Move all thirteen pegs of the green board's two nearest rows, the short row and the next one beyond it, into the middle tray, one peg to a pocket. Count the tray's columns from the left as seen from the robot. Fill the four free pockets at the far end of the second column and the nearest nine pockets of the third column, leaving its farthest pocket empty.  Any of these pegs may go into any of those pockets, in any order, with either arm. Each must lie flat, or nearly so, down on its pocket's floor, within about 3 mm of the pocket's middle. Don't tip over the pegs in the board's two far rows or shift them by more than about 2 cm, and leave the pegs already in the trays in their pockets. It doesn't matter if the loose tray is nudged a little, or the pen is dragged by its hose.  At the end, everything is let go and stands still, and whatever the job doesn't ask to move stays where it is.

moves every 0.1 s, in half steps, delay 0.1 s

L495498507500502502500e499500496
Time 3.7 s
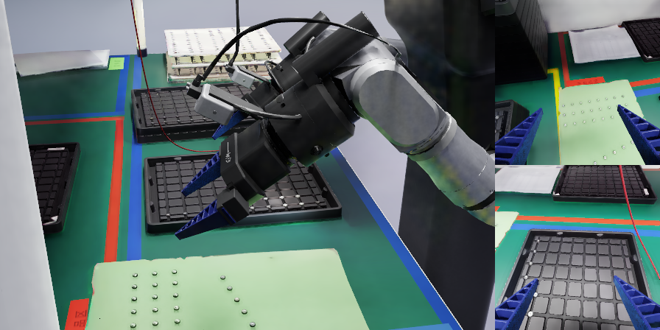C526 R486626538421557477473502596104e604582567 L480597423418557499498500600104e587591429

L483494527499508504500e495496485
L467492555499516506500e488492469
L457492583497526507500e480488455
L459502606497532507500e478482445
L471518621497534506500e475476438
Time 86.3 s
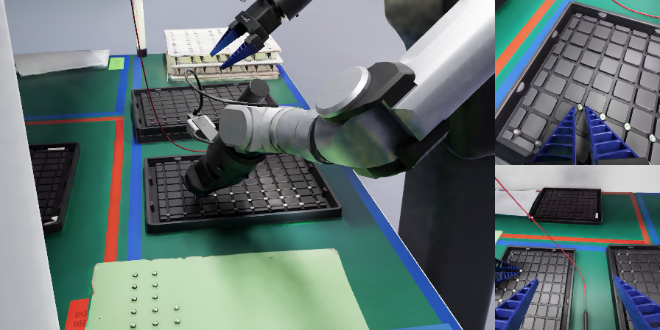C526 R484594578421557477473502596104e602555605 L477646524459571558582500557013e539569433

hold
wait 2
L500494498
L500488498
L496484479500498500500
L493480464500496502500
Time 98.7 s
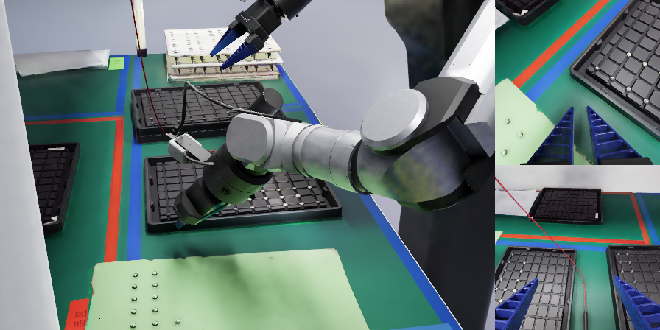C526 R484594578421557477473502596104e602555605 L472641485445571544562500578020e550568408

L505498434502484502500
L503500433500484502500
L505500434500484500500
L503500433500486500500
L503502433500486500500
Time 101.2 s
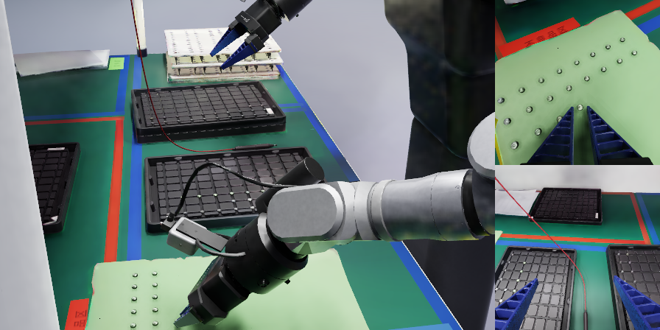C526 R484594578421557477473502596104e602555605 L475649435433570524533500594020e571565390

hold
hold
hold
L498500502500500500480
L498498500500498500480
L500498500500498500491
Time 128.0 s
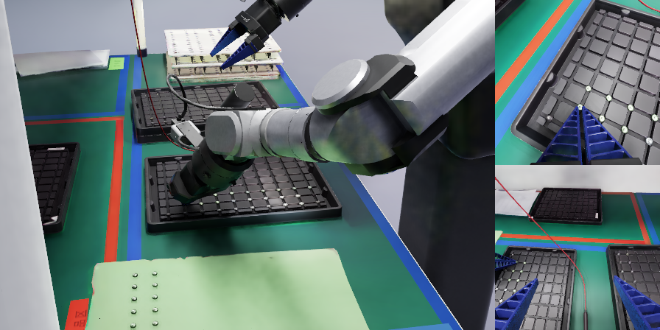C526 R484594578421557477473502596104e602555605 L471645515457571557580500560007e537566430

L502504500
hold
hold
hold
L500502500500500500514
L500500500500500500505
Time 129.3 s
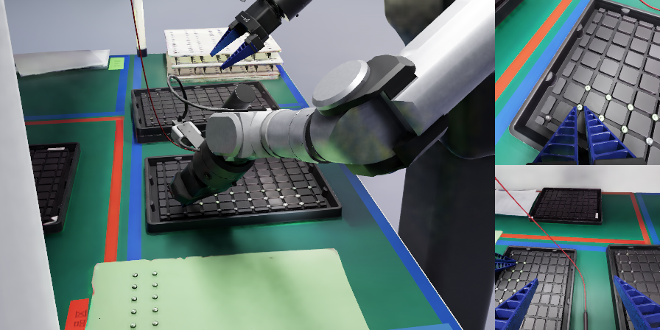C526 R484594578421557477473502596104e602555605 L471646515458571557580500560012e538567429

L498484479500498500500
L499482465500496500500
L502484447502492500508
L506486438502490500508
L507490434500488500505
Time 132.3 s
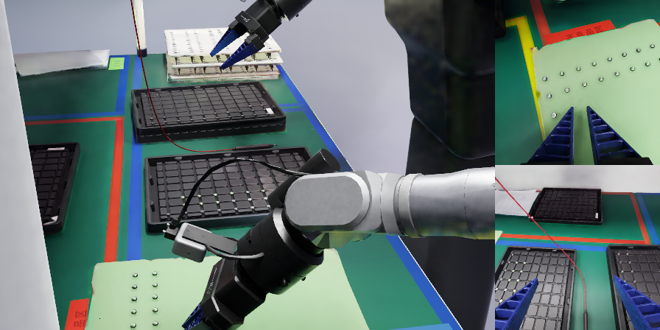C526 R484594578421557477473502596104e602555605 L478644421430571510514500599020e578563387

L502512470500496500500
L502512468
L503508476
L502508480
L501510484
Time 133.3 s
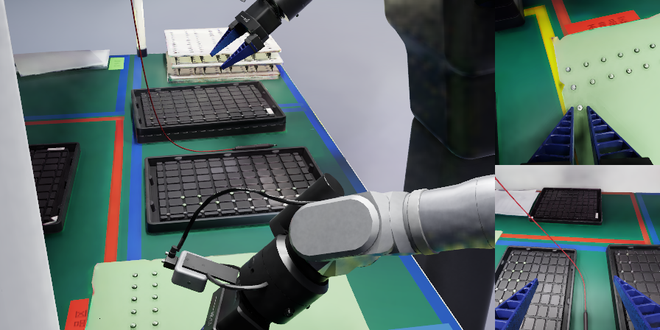C526 R484594578421557477473502596104e602555605 L478649412430570508512500599020e579562386

L500506498
hold
hold
hold
L500502500500498500480
L500502500500498500480
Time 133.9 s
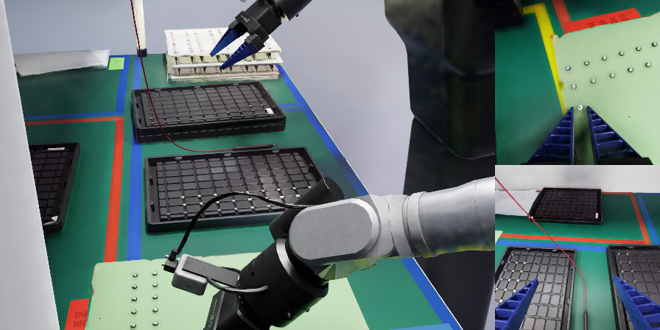C526 R484594578421557477473502596104e602555605 L479649412430571508512500599014e579563386

L500500500502500500492
L500500500500500500494
L501500496498500500494
L498500498500500500494
L500494502
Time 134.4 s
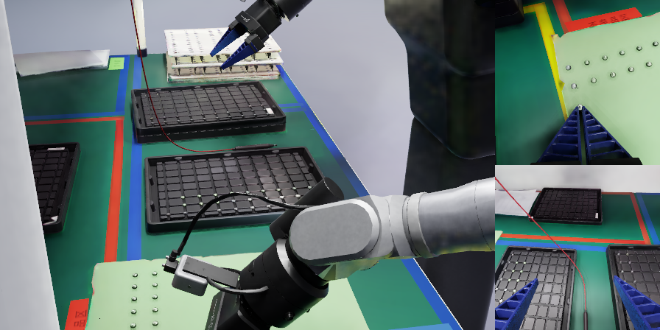C526 R484594578421557477473502596104e602555605 L479650412430570508512500599007e579563386

L500488502
L497480518
L494476531500504500494
L488474553502508502494
L487476565502510500494
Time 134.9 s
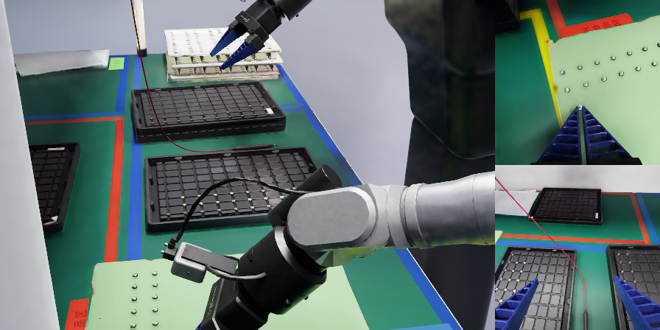C526 R484594578421557477473502596104e602555605 L478645417430571510514500599007e578562386

L490482573500512500494
L488484573500514502494
L488488573502516500494
L488488571502516500494
L488488573500516500494
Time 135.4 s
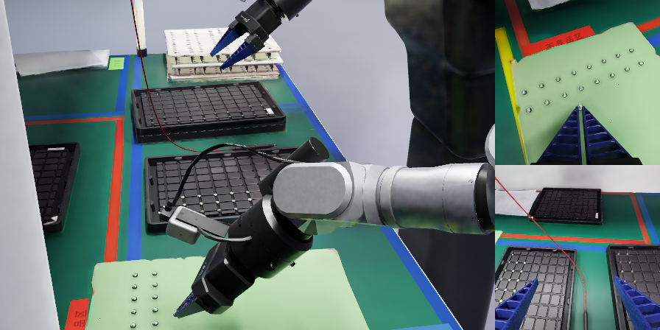C526 R484594578421557477473502596104e602555605 L475642434431571518525500597007e572564389

L490492573500518500494
L488492573502518502494
L489494569500518500494
L488496571500518500494
L487494569500518500494
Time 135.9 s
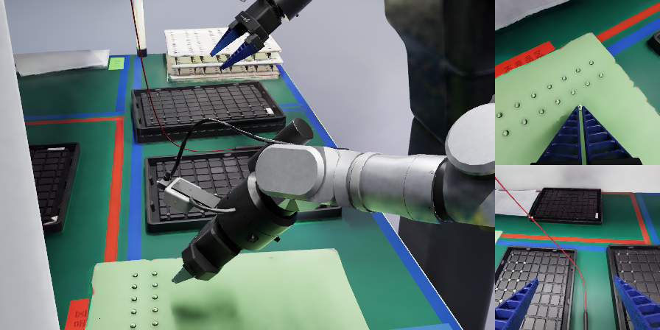C526 R484594578421557477473502596104e602555605 L473641450435571528539500592007e565565393

L491498569500518500494
L487496569500518502494
L489498569502518500494
L489498567502518500494
L489498567500518500494
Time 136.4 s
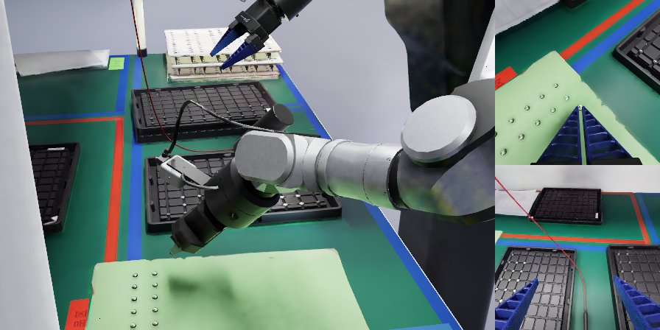C526 R484594578421557477473502596104e602555605 L470640470441570539555500584007e554566401

L489500569500520500494
L487498569500518502494
L487500567500516500494
L489500569500516500494
L485500566500514502493
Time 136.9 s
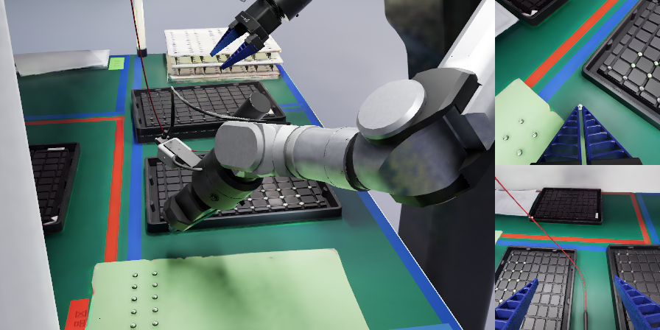C526 R484594578421557477473502596104e602555605 L468640486447571547566500575007e546565409

L489504567500514500493
L489504567500514500493
L485504564500512502493
L489504559500510500493
L493504537500506500493
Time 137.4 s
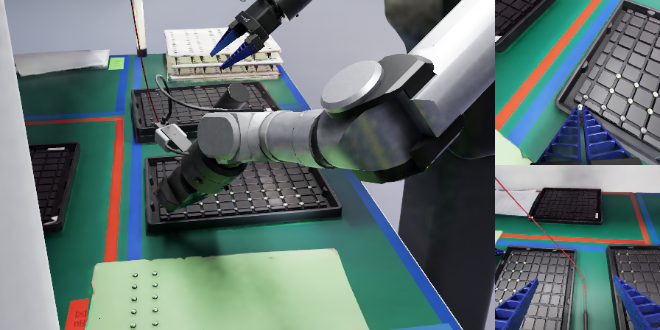C526 R484594578421557477473502596104e602555605 L465642504454571554575499566007e538564422

L490504529
L494506529500504500493
L494504531
L492504519
L497504516
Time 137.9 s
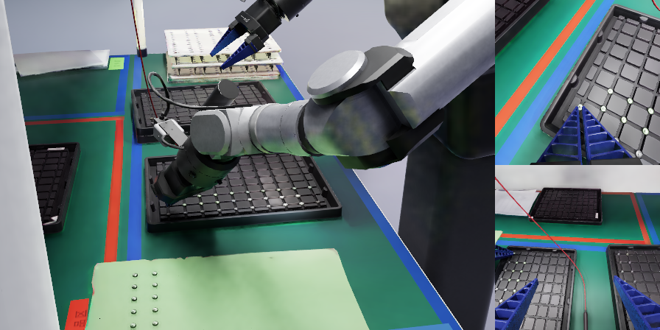C526 R484594578421557477473502596104e602555605 L463643511455571555577500564007e535564430

L497504514
L497504514
L498504512
L498502508
L499504504
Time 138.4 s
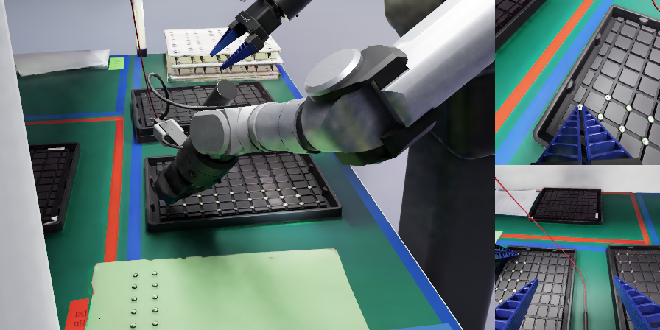C526 R484594578421557477473502596104e602555605 L463644514455571555577500564007e535564433

L497508504
L499508504
L500504502
hold
hold
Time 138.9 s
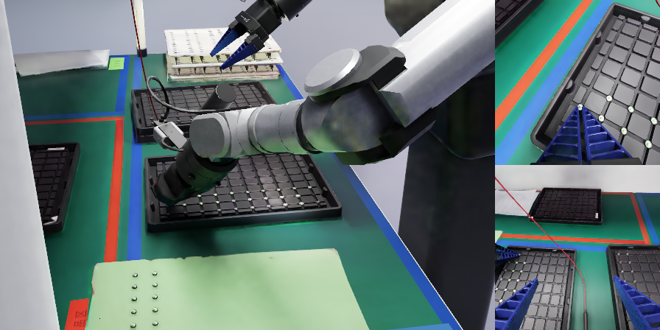C526 R484594578421557477473502596104e602555605 L463645514455571555577500564007e535565434

hold
L500502500500500500506
L500504500
hold
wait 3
L500500500500500500514
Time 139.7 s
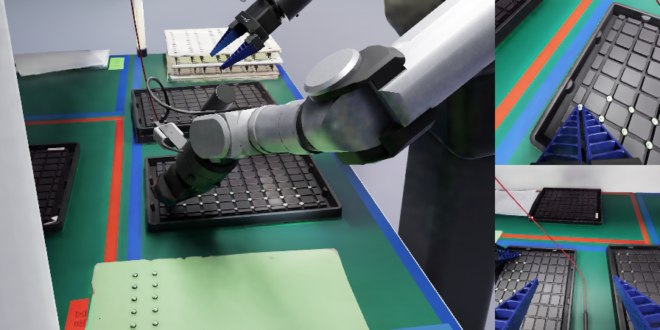C526 R484594578421557477473502596104e602555605 L463646514455570555577500564007e535565434

L500500500500500500505
hold
hold
hold
hold
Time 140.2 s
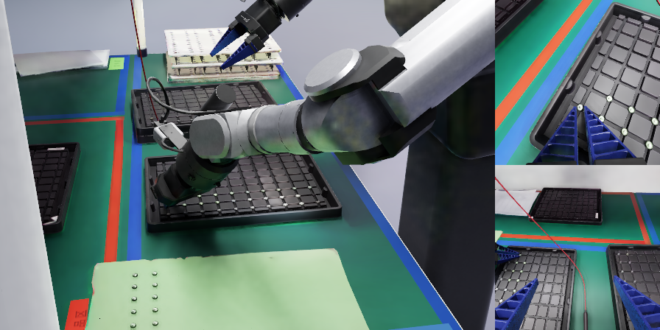C526 R484594578421557477473502596104e602555605 L463646514455570555577500564013e535564434

hold
L500496500
L500492500
L501482496
L498472489
L499460485500500502527
L501452484500500502527
L503448484502502500516
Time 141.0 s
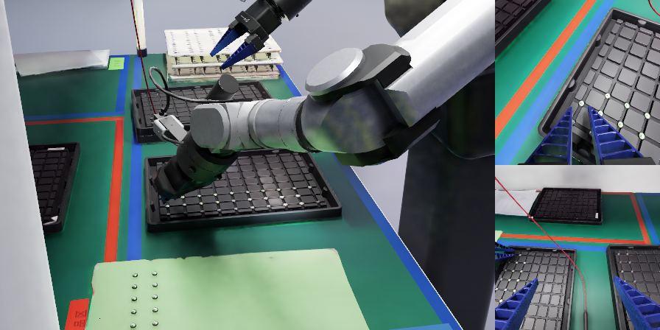C526 R484594578421557477473502596104e602555605 L464639511455571554577500564038e534562428

L503448484
L503448482
L505448485
L503446482
L503448482
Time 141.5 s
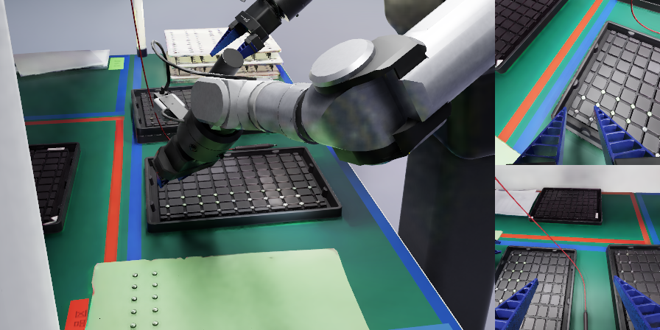C526 R484594578421557477473502596104e602555605 L465629507456571555577499563039e534558420

L502458488
L502468492
L501482496
L498490498
L498494500
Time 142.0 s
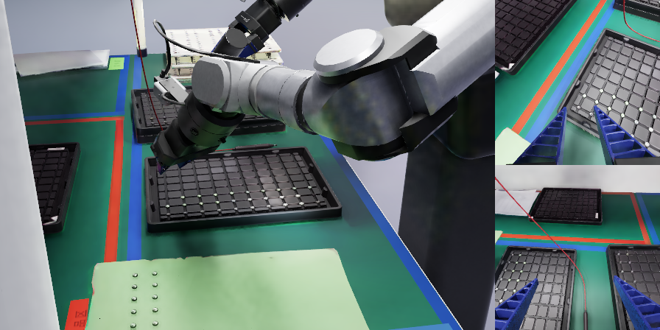C526 R484594578421557477473502596104e602555605 L466621505456570555578499563039e534554416

L498496498
L498496500
L498496500
hold
hold
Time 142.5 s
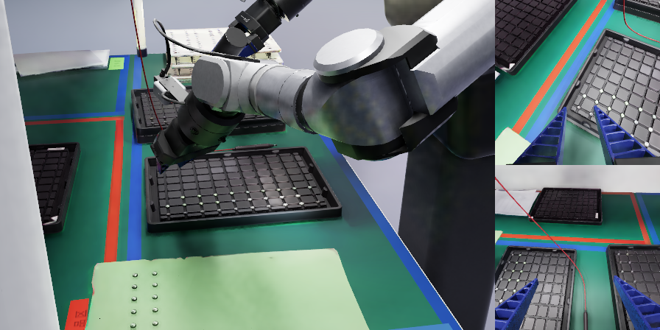C526 R484594578421557477473502596104e602555605 L466621504455570555577499563039e534554416

hold
hold
hold
hold
hold
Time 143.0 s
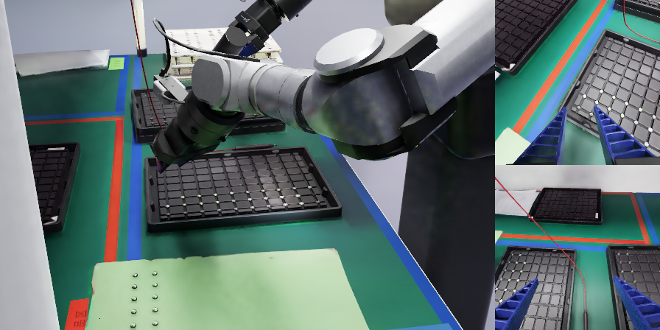C526 R484594578421557477473502596104e602555605 L466621504455570555577499563039e534554415

hold
hold
hold
hold
hold
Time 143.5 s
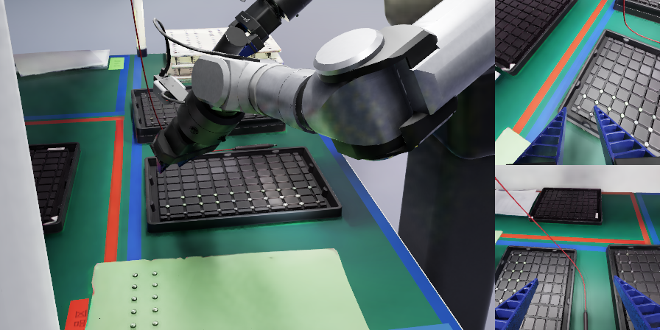C526 R484594578421557477473502596104e602555605 L466621504455570555577499563039e534554415

done
